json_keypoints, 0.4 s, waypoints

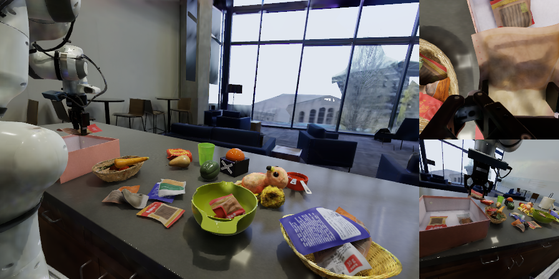R 438 423 181, 1 2 -100, 19 98 3, 66. Camera -127 -444 382, 89 39 -23, 41 -91 4
{"arm": {"points": [435.9, 420.0, 300.9, 429.3, 380.8, 179.8, 445.9, 465.1, 182.2]}}

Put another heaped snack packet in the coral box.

{"arm": {"points": [453.5, 513.8, 280.0, 453.3, 471.8, 159.8, 453.2, 557.0, 160.2]}}
